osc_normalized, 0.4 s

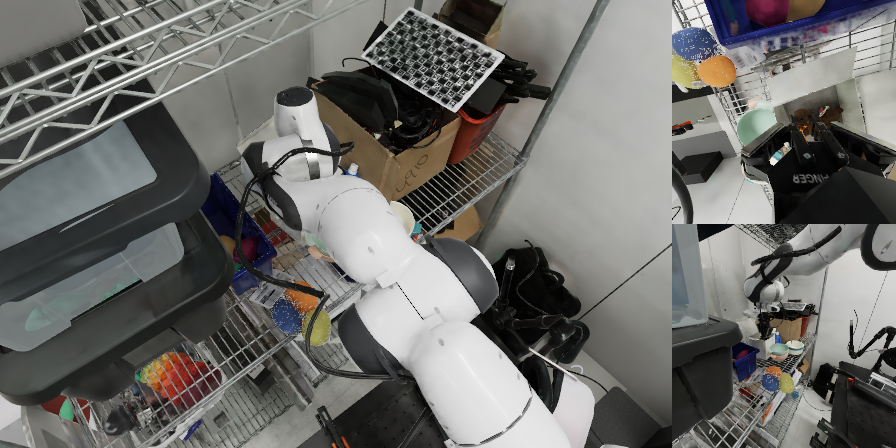R 775 -78 127, -1 1 -100, 99 -15 -1, 24. Camera 181 236 1098, 44 -30 -85, -56 -83 1

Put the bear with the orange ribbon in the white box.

[-0.006, -0.002, -0.065, 0.001, -0.002, -0.005, 0.87]
